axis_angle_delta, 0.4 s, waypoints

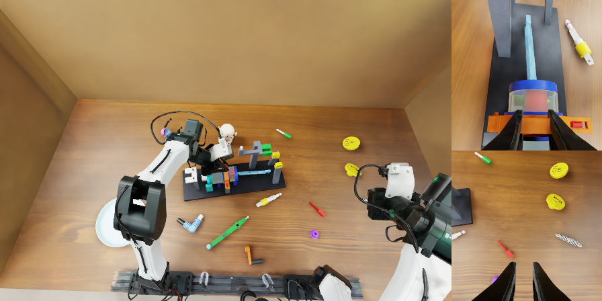R 220 -343 308, 62 -7 -78, -4 -100 6, 16. L 376 52 117, 1 -72 -70, -98 -16 15, 22. Camera 12 40 895, 49 1 -87, 3 -100 0

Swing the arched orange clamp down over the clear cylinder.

right position: 0.0 0.0 0.0; rotation: -0.79 0.02 0.62 0.1; gripper: 1.7
left position: -0.3 -0.3 -0.1; rotation: 0.31 -0.88 -0.36 2.6; gripper: 0.9
